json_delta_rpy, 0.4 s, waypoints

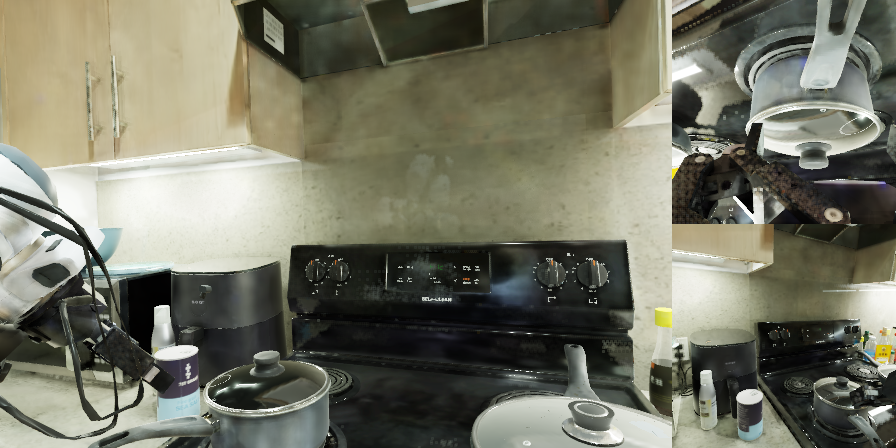R 391 133 215, 61 -28 -74, 42 91 1, 88. Camera 13 -284 405, 92 39 -1, 39 -92 -4

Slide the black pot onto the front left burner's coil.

{"arm": {"position": {"x": 1.7, "y": 1.2, "z": 1.0}, "rotation": {"roll": 0.0, "pitch": -0.1, "yaw": -0.1}}}
